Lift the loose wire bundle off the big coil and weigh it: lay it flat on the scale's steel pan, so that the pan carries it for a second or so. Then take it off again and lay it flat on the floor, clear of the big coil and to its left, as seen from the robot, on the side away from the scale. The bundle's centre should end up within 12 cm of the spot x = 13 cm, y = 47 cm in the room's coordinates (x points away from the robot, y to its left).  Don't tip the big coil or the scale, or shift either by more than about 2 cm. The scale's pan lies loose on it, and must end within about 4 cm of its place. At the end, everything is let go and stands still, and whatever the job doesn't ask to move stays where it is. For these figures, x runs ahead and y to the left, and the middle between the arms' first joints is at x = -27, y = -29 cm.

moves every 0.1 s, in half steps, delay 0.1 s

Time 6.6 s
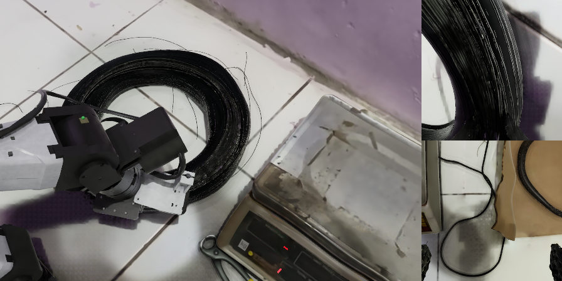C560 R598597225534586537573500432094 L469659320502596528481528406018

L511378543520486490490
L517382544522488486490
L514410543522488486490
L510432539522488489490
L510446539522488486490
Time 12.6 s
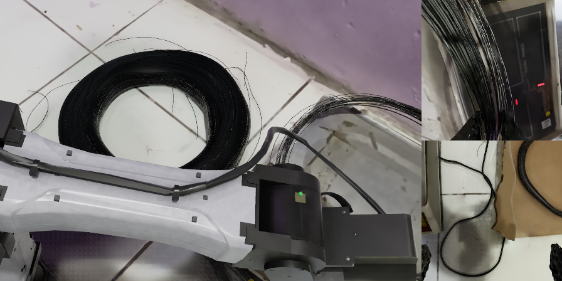C560 R598597225534586537573500432094 L534641289529592525426538444018

L499510490
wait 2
L500504500
L499508501
L499512501
L500500500
hold
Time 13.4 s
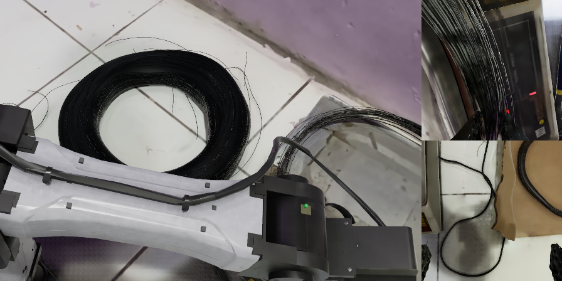C560 R598597225534586537573500432094 L534644287528593524425536445018

hold
hold
L501504501499500501536
L503510503497500500536
L499512501497500503527
L480518502498500513500
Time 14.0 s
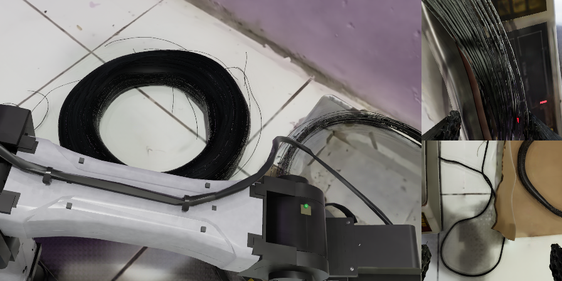C560 R598597225534586537573500432094 L539642287535591523428542445053

L467522499499502517500
L463524501499502520500
L462526502499502520500
L459526502499502523500
L460526500499502523500
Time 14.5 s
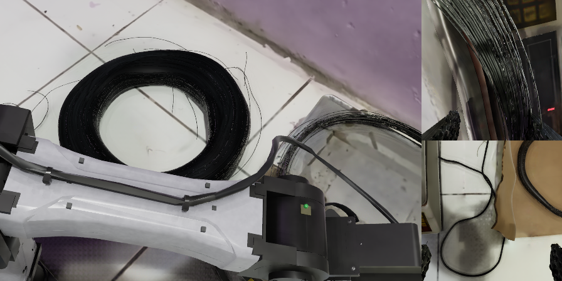C560 R598597225534586537573500432094 L540642287537590524429544445053

L460526500497500521500
L466524501497500518500
L473520500499500514500
L479516500499500511500
L487512501498500507500
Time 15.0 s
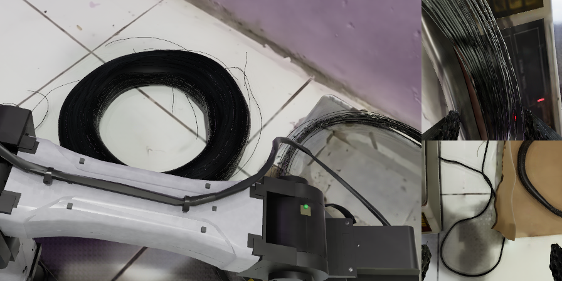C560 R598597225534586537573500432094 L536643287531592524426539445053

L494508500
L500504500
hold
hold
hold
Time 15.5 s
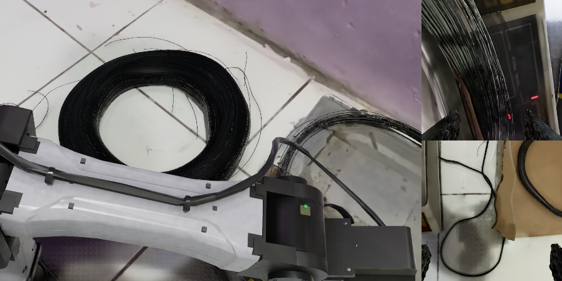C560 R598597225534586537573500432094 L535644287529593523425537445053

hold
hold
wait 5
L503498500500500500460
L501498499500500500460
L501498499500500500466
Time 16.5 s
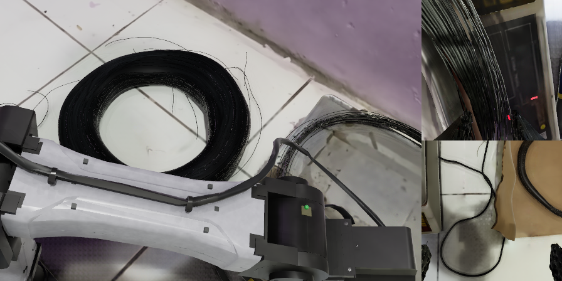C560 R598597225534586537573500432094 L535645287529593523425537445026

L501498499500502500481
L501498499501502499482
L501498499501502499482
L501484499
L501472499
L501452499
L501438499
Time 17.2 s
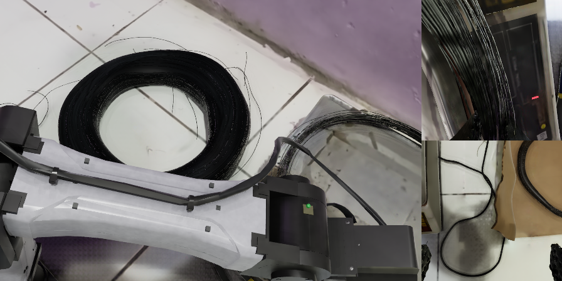C560 R598597225534586537573500432094 L535644287527594523425535444019

L501434499
L505434503502500493490
L511444506505500490490
L517452507507498486490
L521460508507498483490
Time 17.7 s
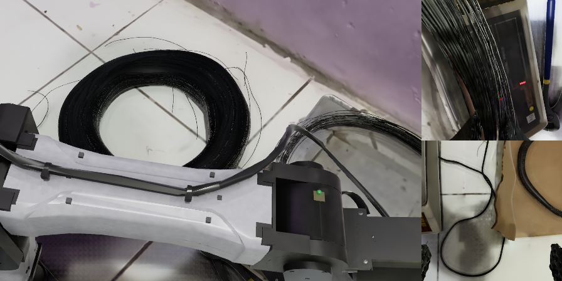C560 R598597225534586537573500432094 L532639286522596520422529444018

L524462509507498483490
L522460510507498483490
L524462509507498483490
L524464509507498483490
L525466510505498482490
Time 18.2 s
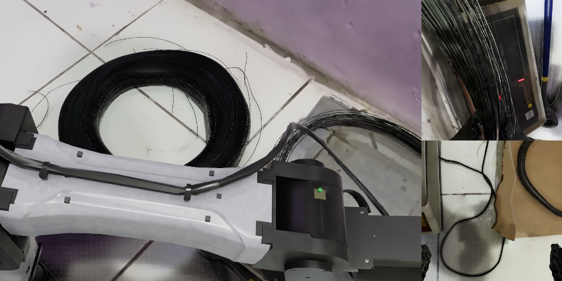C560 R598597225534586537573500432094 L531638286521596520422528445018

L522470510507498483490
L519474510505498485490
L519476507505498485490
L517478504502498487490
L513480502501498489490
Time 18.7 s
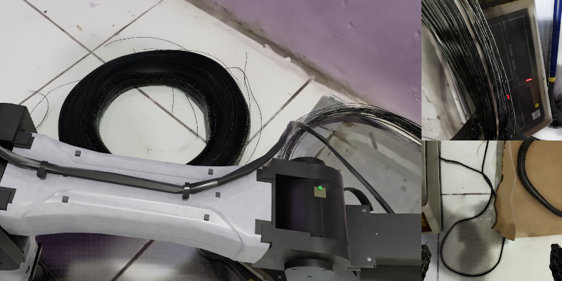C560 R598597225534586537573500432094 L533637287524595522423532445018

L506482500501500492490
L503486500
L497488500
L497492500
L497496500
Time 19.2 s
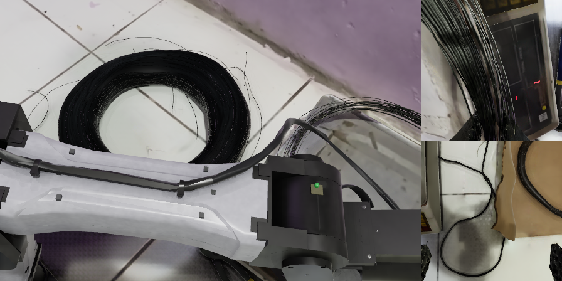C560 R598597225534586537573500432094 L535635288528593523425536445018

hold
L497506500
L497506500
L481506514500496503490
L464506529500492503490
L443508545500488503490
L430508562498484504490
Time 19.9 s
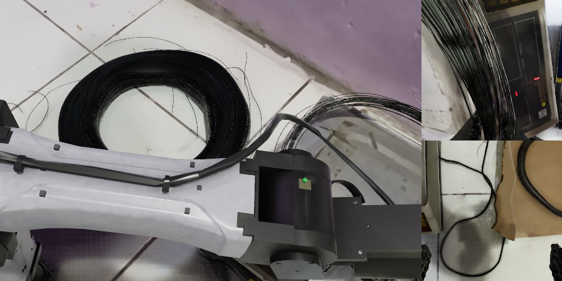C560 R598597225534586537573500432094 L532634289529593523426537444018

L426510568500482503490
L431512564500484503490
L434516558498486504490
L434518555498488504490
L436518557498488504490
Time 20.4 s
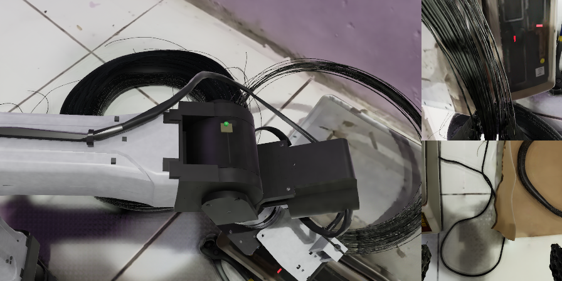C560 R598597225534586537573500432094 L518632302526593527434538435018

L433520554497488505490
L434518553497488505490
L436520551496490504490
L435522550496490504490
L436524548494490505490
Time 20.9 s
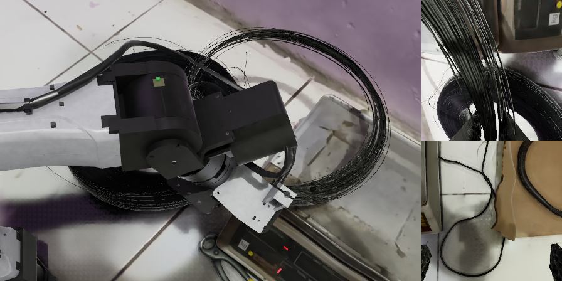C560 R598597225534586537573500432094 L504631315523592531442539429018

L439524546493492504490
L441524544491492505490
L439526543490492504490
L442526543490494504490
L441530542489494502490
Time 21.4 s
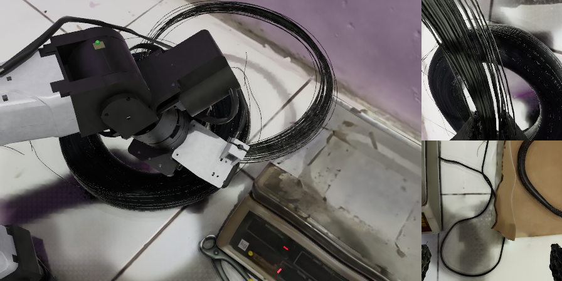C560 R598597225534586537573500432094 L489631329518592535451540422018

L445530540490494501490
L448530541489496499490
L452528542490496498490
L455528543489496496490
L456530544490496495490
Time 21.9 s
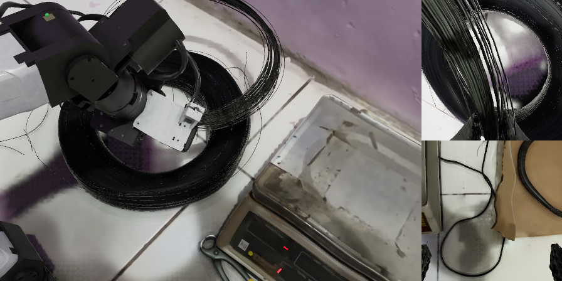C560 R598597225534586537573500432094 L475632340512592536459538417018

L459532544490498495490
L459532544491498492490
L463530546491498492490
L464532547491498490490
L467534550491498490490
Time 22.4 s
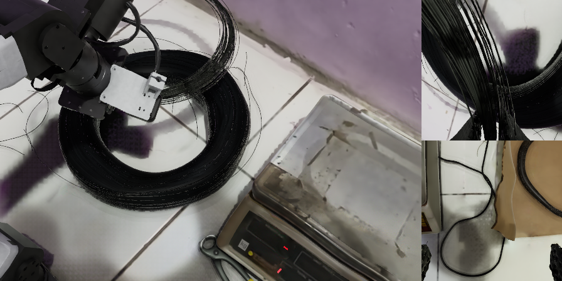C560 R598597225534586537573500432094 L460634350507592538468538413018

L470540553489498488490
L471544555488498489490
L472546559487500488490
L474540561490500485490
L474532568494498484490
